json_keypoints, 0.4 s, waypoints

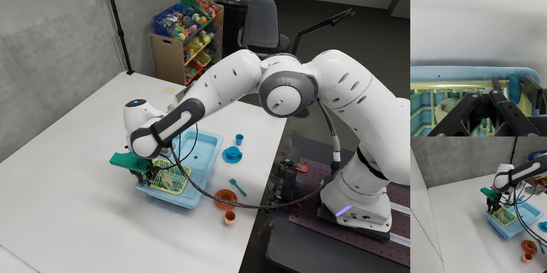R 707 203 123, -5 25 -97, 100 9 -3, 36. Camera 295 543 907, 27 -62 -74, -92 -40 0
{"arm": {"points": [713.1, 172.4, 238.8, 678.8, 200.3, 123.7, 734.7, 205.2, 121.9]}}

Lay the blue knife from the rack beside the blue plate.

{"arm": {"points": [715.0, 175.2, 238.0, 684.0, 203.3, 122.1, 739.5, 208.2, 121.8]}}
